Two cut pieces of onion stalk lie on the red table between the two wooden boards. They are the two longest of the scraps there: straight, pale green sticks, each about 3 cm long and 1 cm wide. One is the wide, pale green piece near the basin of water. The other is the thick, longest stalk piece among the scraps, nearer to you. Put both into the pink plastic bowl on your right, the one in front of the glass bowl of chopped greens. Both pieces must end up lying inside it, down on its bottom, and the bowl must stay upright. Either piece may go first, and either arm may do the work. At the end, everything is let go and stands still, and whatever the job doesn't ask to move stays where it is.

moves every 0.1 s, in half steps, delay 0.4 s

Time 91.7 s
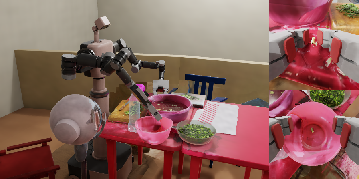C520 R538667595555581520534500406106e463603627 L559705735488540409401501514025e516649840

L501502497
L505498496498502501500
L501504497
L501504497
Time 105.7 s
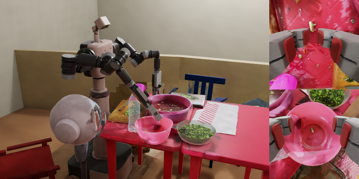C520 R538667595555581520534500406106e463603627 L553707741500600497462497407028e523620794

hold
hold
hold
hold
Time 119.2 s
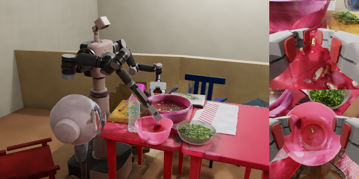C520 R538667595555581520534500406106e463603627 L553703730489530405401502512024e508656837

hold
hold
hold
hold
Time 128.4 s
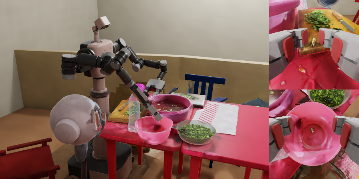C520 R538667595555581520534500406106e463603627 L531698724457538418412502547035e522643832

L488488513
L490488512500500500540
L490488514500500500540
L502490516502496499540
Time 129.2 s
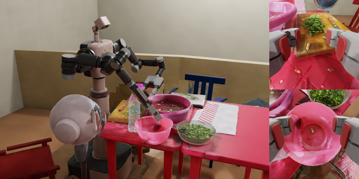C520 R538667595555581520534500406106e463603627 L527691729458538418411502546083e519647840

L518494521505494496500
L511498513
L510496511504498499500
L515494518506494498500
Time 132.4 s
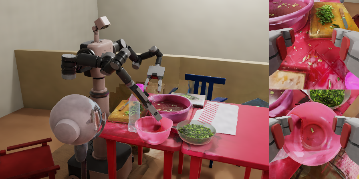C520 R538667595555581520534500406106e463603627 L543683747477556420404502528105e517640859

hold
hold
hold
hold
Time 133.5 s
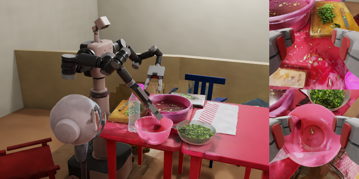C520 R540665595556581520536498407106e463604627 L544683748479557420404502527105e517640859

R542456576481466488500e505512507
R538460599480462490500e506514511
R529470621480456492500e506512511
R517480641480450492500e507512512
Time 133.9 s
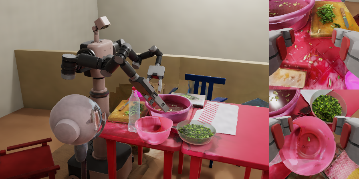C520 R548656602559578520550485415106e463606627 L544683748479557420404502527105e517640859

R499492656481446494500e505514515
R479506665482446498500e505512515
R460518666484446502500e505512515
R441528660486444503500e506508517
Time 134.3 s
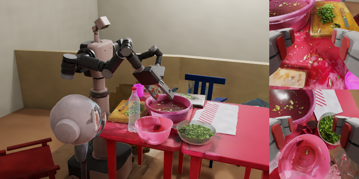C520 R556648626557577527571469437106e464608629 L544683748479557420404502527105e517640859

R426536648487446505500e505510519
R416542632488450507500e504508518
R410542611488454509500e504506516
R415538588490462508500e504504516
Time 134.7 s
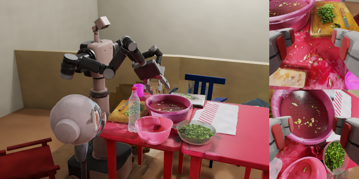C520 R550650662544581538590462477106e466611633 L544683748479557420404502527105e517640859

R426532565492470507500e503506514
R444526544494476506500e502502510
R468514524497486503500e502500506
R488504509e501502502
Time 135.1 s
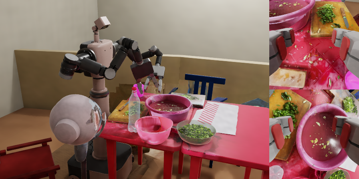C520 R531659689524587543593467514106e467613636 L544683748479557420404502527105e517640859

hold
hold
hold
hold
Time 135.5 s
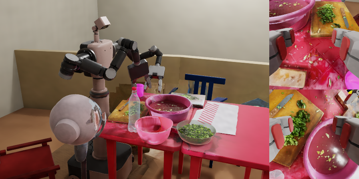C520 R521663698515589543591471529106e467614638 L544683748479557420404502527105e517640859

R501502504e501502502
R502510516504502501500e497514503
R503520531511502500500e493532505
R503530544516502503500e490546508
R502538559520504503500e485558512
R501540568524506502500e478570514
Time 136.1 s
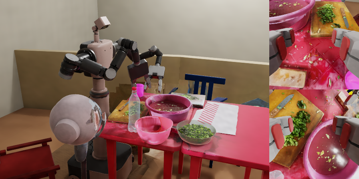C520 R521664699515589544591471529106e467615639 L544683748479557420404502527105e517640859

R499540575527508503500e470578517
R498540582531510504500e463582522
R496536582534512505500e452586526
R494532579534514507500e443584529
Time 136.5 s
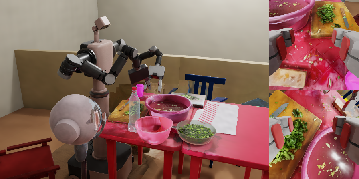C520 R522670709515582555592468522106e464626641 L544683748479557420404502527105e517640859

R497526573534518507500e433582533
R498522565536522506500e422578537
R498518552536524506500e412572540
R499516539533526509500e409562543
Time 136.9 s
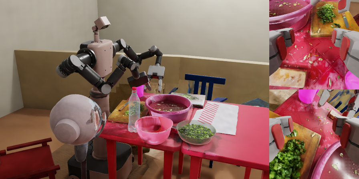C520 R522678727519567571594467506106e455644645 L544683748479557420404502527105e517640859

R503512525531530510500e407550544
R504512511529532509500e403542544
R503516497527532509500e405530543
R503520484525532510500e409518542
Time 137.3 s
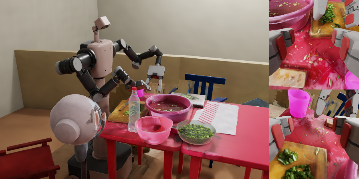C520 R523682740530547583594473481106e438660653 L544683748479557420404502527105e517640859

R501522474519530510500e416510539
R497524469517528511500e426502535
R496522465514526510500e431498532
R496524465510522509500e442494527
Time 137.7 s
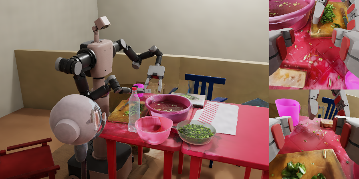C520 R525684741548531582588485454106e418668663 L544683748479557420404502527105e517640859

R495520470506518506500e454492521
R494516477504514505500e465494515
R495510487503508503500e480496509
R499504496e494498502
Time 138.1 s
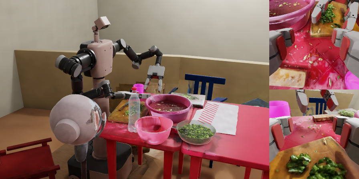C520 R525689733563526574577497436106e402669670 L544683748479557420404502527105e517640859

hold
hold
hold
hold
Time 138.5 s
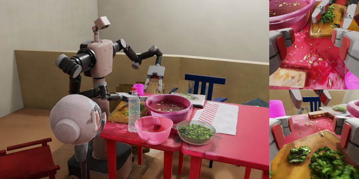C520 R524691729568526569571502429106e396668673 L544683748479557420404502527105e517640859

R508502497500498500460
R515504495502498499460
R511504494502500499460e502516459
R507506495500500500463e498518452
R508512497497500499505
R511510496
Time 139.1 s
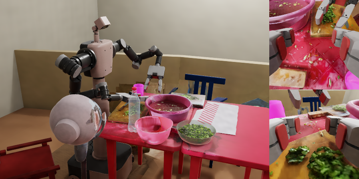C520 R525692729568525569571502430066e396668671 L544683748479557420404502527105e517640859

R506506498e506508468
R506504498e505510460
R504508499
R507508495
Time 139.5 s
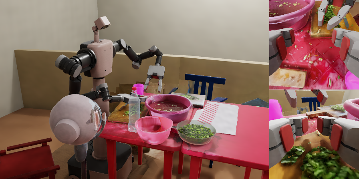C520 R528693728568525569571502429028e397671665 L544683748479557420404502527105e517640859

R506506498
R506506498
R506504498e507504478
R504504499e506504476
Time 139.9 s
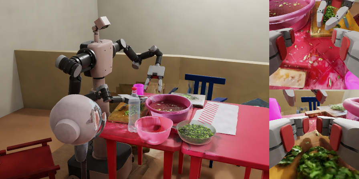C520 R529694727568525569571502429026e398672660 L544683748479557420404502527105e517640859

R502506499
R502504499
R502504499
R502504499
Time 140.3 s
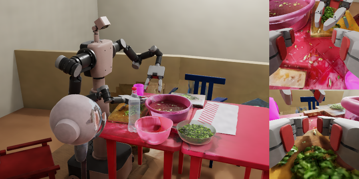C520 R531695727569525568570502429025e399672657 L544683748479557420404502527105e517640859

R502504499
R502504499
R502504499
R502504499
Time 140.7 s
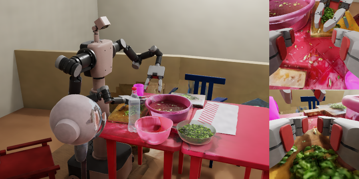C520 R531696727568525569571502429028e400673656 L544683748479557420404502527105e517640859

R500504500
R500504500e504502488
R500506500e503502486
R498506501
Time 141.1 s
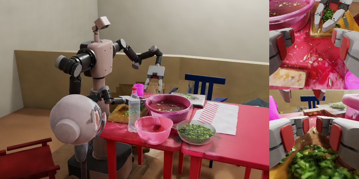C520 R531697727568525569571502429025e400673655 L544683748479557420404502527105e517640859

R499504498
hold
hold
hold
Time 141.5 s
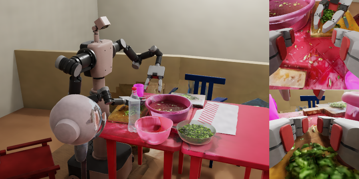C520 R531698726568525569570502429027e400673653 L544683748479557420404502527105e517640859

hold
hold
hold
R500502500
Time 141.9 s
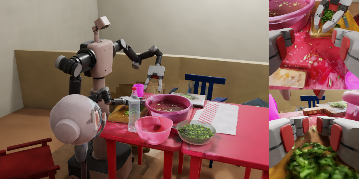C520 R531698727568525569571502429027e400673653 L544683748479557420404502527105e517640859

R502502499
R502504499498500501500
R502504499
R503504501
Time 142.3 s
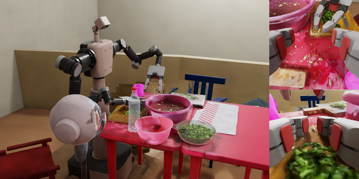C520 R531698727568525569571502429025e400673653 L544683748479557420404502527105e517640859

R502504499
R500504500
R500504500498500501495
R500504500498500501495
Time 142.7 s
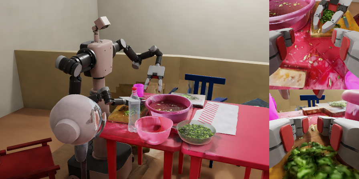C520 R532699726568525568570502429027e401673653 L544683748479557420404502527105e517640859

R500502500500500500494
R500502500500500500493
R500500500500500500506
hold
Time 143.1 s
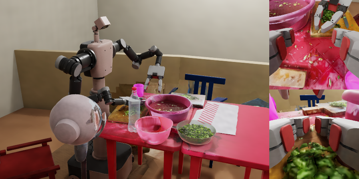C520 R532699726568525568570501429020e401673653 L544683748479557420404502527105e517640859

hold
hold
hold
hold
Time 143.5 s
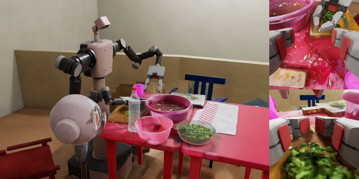C520 R532699726568525568570501429013e401673653 L544683748479557420404502527105e517640859

hold
hold
hold
hold
